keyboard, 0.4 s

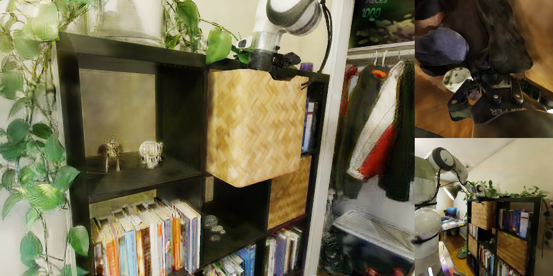R 143 34 727, -12 99 8, 0 8 -100, 62. Camera 257, 1 19 98, 100 -3 0

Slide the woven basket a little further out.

> a6 f4 w5 i1 q8 l1 z27
